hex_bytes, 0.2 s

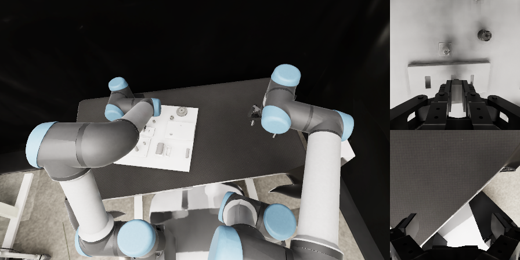R 251 779 469, 1 100 -1, 80 -1 -60, 85. L -299 1031 647, 17 98 -13, 98 -19 -11, 12. Camera 1085, -2 86 51, 100 2 0

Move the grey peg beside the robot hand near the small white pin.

8008008008008008000058097F8821800800800FEE
